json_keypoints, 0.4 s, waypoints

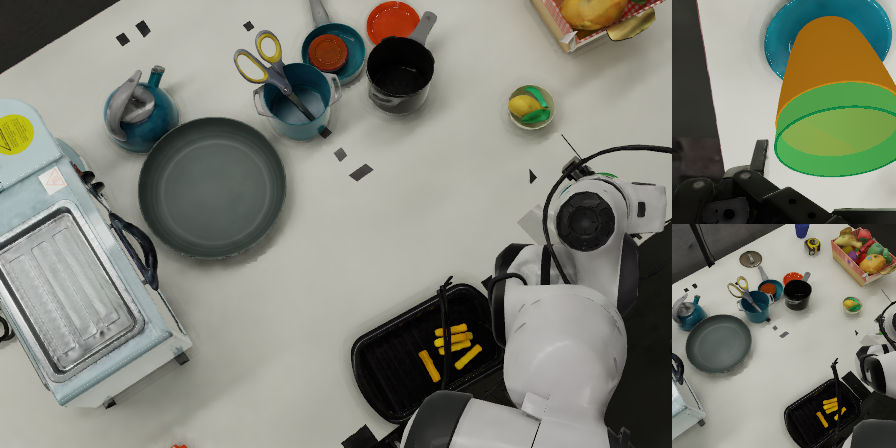R 325 -608 102, 4 -53 -85, 100 9 0, 87. Camera 315 -61 1281, 19 -14 -97, -60 -80 0
{"arm": {"points": [319.8, -544.0, 203.3, 271.5, -612.5, 102.1, 378.4, -603.3, 101.7]}}

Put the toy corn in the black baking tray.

{"arm": {"points": [343.7, -545.7, 255.3, 302.0, -588.7, 138.3, 407.1, -603.7, 155.8]}}
